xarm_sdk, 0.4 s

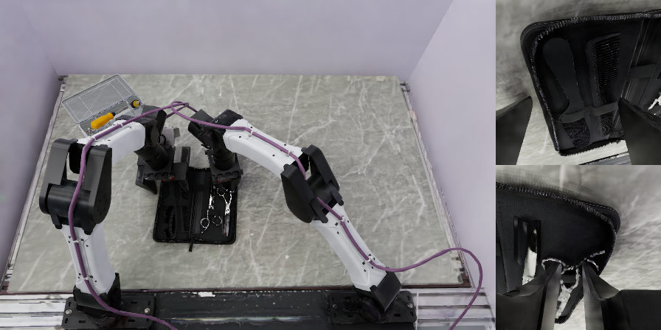R 323 38 18, 7 0 -100, 20 -98 2, 21. L 319 190 24, 6 -24 -97, -6 -97 24, 88. Camera -167 25 960, 51 -4 -86, -2 -100 4
right.set_servo_cartesian([322.6, 37.5, 18.4, 178.9, -4.1, 11.4])
right.set_gripper_position(205)
left.set_servo_cartesian([319.4, 190.3, 24.3, 166.1, -4.1, -2.4])
left.set_gripper_position(846)

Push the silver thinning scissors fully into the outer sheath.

right.set_servo_cartesian([327.2, 41.9, 27.5, 179.6, -5.3, 11.4])
right.set_gripper_position(81)
left.set_servo_cartesian([320.2, 180.9, 21.2, 164.1, -4.7, -3.1])
left.set_gripper_position(847)
